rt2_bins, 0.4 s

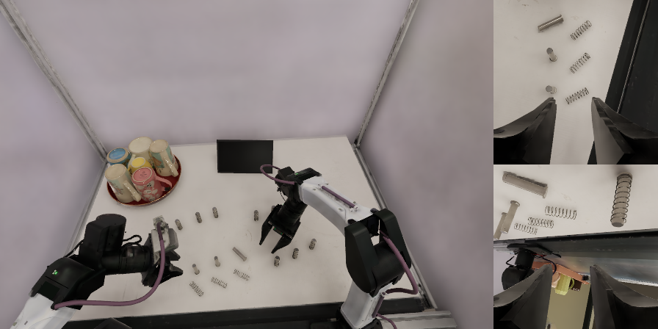R 228 -109 114, -19 40 -90, -57 -79 -23, 39. L 150 134 206, 23 -79 -56, -96 -29 2, 36. Camera -105 -46 859, 66 -1 -75, -5 -100 -3

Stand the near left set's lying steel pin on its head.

0 133 146 122 117 113 187 144 128 132 130 127 127 131 148
